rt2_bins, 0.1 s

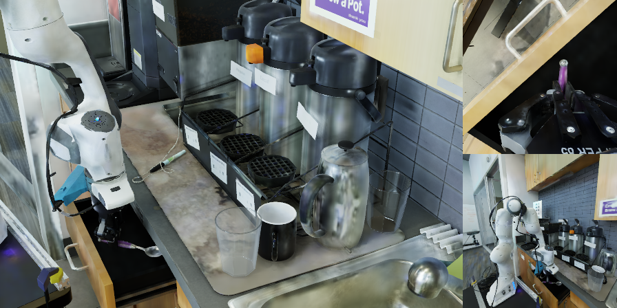R 243 -221 85, 8 11 -99, 82 56 12, 13. Camera -307 -1317 973, 56 67 -48, 77 -64 -1

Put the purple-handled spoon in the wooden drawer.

0 128 128 121 130 126 132 255
